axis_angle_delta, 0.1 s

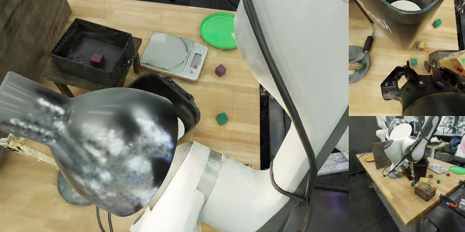R 431 190 54, -3 -49 -87, -100 -6 6, 54. Camera 439 331 691, 4 -44 -90, -99 -13 2

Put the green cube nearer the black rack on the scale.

position: 0.3 -0.4 -2.2; rotation: 0.61 -0.72 0.33 1.5; gripper: 5.4
